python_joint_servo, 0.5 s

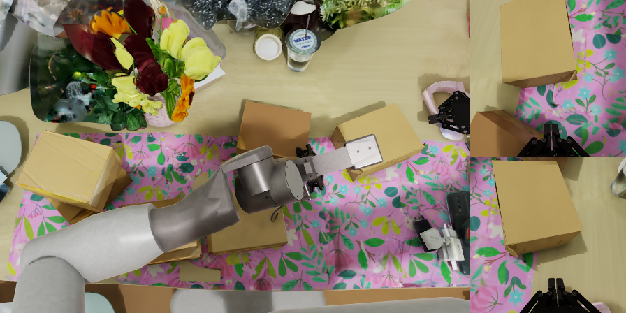R joints 50 67 -67 -47 35 -39 76, 426 -431 55, 19 67 -72, 98 -4 22, 2. L joints -49 12 78 -101 -29 64 -8, 358 -161 67, 29 -53 -80, -96 -14 -25, 2. Camera 118 49 823, 36 -6 -93, -16 -99 0
right.servo_j([0.878, 1.171, -1.177, -0.827, 0.618, -0.678, 1.328])
right.gripper.move(0.002)
left.servo_j([-0.853, 0.209, 1.362, -1.768, -0.502, 1.113, -0.131])
left.gripper.move(0.002)

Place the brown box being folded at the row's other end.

right.servo_j([0.871, 1.104, -1.184, -0.732, 0.624, -0.697, 1.342])
right.gripper.move(0.003)
left.servo_j([-0.909, 0.120, 1.452, -1.689, -0.469, 1.149, -0.137])
